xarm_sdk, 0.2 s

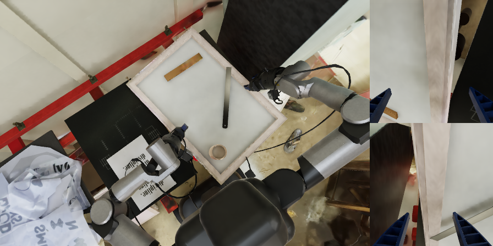R 372 -486 61, 35 5 -94, -14 99 0, 56. L 370 -45 65, 25 -33 -91, -13 92 -38, 98. Camera 251 -8 1088, 13 -9 -99, -58 -82 0
right.set_servo_cartesian([371.7, -486.1, 61.4, -179.9, 20.4, -171.8])
right.set_gripper_position(469)
left.set_servo_cartesian([369.5, -44.7, 64.8, -157.5, 10.9, -167.2])
left.set_gripper_position(819)

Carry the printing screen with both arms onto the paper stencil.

right.set_servo_cartesian([371.9, -486.1, 52.7, -179.9, 20.5, -171.8])
right.set_gripper_position(476)
left.set_servo_cartesian([369.9, -45.9, 60.5, -164.4, 11.6, -168.6])
left.set_gripper_position(647)
